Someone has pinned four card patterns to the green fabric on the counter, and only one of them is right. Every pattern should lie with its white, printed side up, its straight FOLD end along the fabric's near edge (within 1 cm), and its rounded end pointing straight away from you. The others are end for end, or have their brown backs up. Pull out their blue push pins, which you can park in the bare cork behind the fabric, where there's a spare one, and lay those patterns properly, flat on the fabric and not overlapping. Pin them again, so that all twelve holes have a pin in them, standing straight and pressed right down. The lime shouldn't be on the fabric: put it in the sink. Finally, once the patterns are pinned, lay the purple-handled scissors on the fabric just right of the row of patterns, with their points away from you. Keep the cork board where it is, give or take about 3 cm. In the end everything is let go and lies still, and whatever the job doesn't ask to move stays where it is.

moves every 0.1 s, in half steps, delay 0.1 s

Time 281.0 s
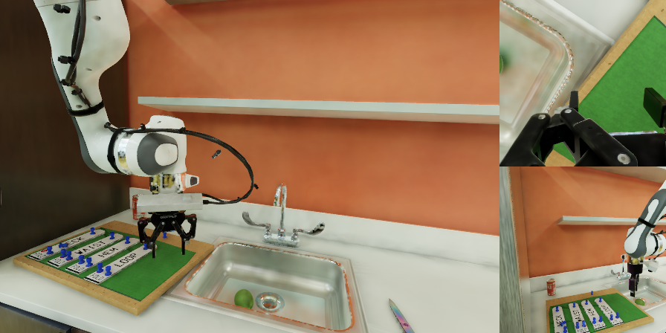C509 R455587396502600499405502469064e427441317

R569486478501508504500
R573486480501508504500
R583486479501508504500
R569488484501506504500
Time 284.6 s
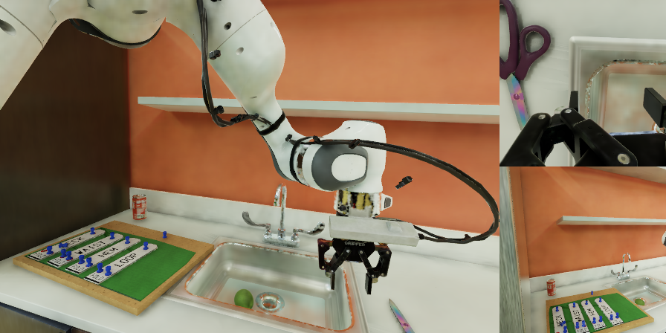C509 R562585367504600497402505520064e464461330

R570502498506506511500
R574502500506508511500
R583502498506510511500
R568502502507508509500
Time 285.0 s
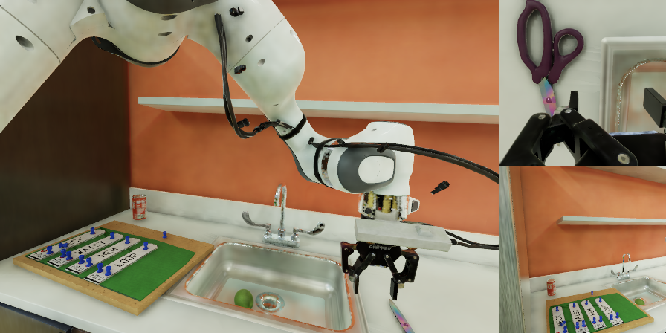C509 R574585364504600496403505525064e470467331

R572502501507508509500
R575504501507510509500
R584502499509512511500
R567502503509510511500
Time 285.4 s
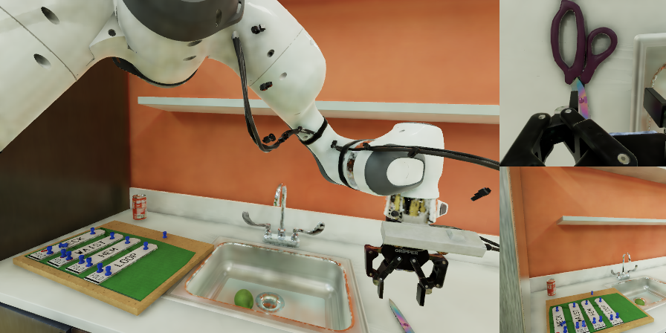C509 R583585361504600496404505529064e476473331

R562514504507510509500
R555522508507508509500
R543522512507508509500
R528530516509506511500
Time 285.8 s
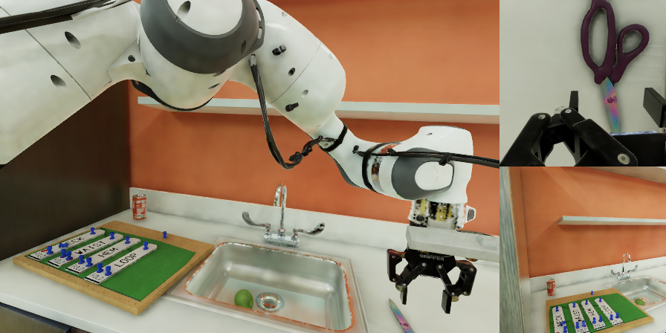C509 R594587359504600495406505533064e482482331

R514532517510504510500
R505532519510502510500
R499524518510502510500
R498518520512502508500
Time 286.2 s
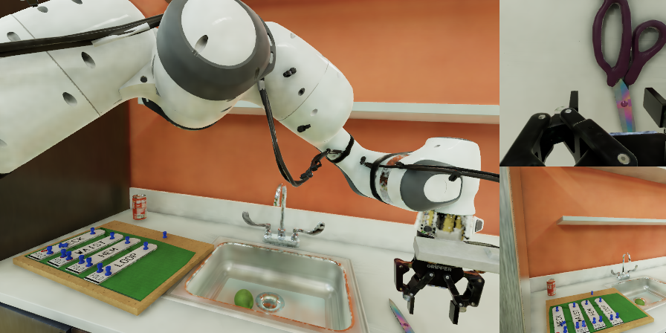C509 R596592358503600494406505534064e485487331

R497514518512502508500
R494514518512502508500
R494516518512502508500
R495518519512502508500
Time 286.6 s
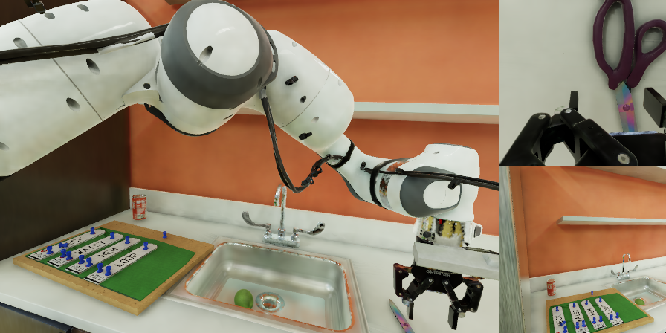C509 R596595358503600494406504534064e486489331

R495516519513502507500
R498510520512502506500
R498504520512502506500
R501500520514502504500
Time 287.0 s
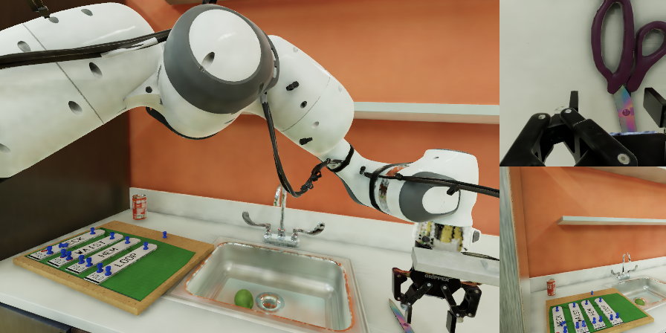C509 R596597358502600494406504534064e486490331

R501500520514502504500
R501500520514502504500
R500500516511502504500
R500500510508500504500
